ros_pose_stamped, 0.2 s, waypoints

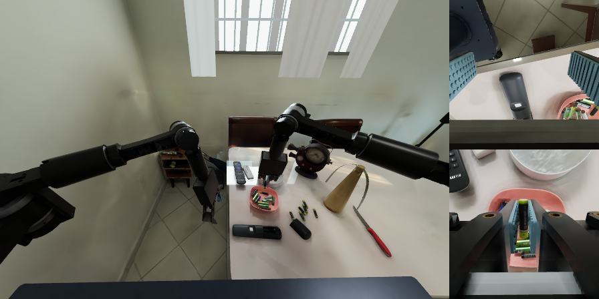R 584 -207 104, 28 -7 -96, -23 -97 0, 9. L 445 18 82, 1 -21 -98, 97 -24 6, 84. Base. Camera 101 0 623, 83 -2 -56, -2 -100 1
right_pose: {position: {x: 0.5845, y: -0.2066, z: 0.1045}, orientation: {x: 0.983, y: -0.113, z: 0.147, w: 0.018}}
right_gripper: {position: 0.0093}
left_pose: {position: {x: 0.4455, y: 0.0177, z: 0.0820}, orientation: {x: 0.784, y: 0.612, z: -0.061, w: 0.088}}
left_gripper: {position: 0.0844}
base: {forward: 0.0000, left: 0.0000, turn_left: 0.000}

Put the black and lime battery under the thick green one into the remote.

right_pose: {position: {x: 0.5845, y: -0.2068, z: 0.1046}, orientation: {x: 0.984, y: -0.107, z: 0.143, w: 0.017}}
right_gripper: {position: 0.0070}
left_pose: {position: {x: 0.4324, y: -0.0158, z: 0.0766}, orientation: {x: 0.757, y: 0.642, z: -0.076, w: 0.090}}
base: {forward: -0.0001, left: 0.0000, turn_left: 0.000}
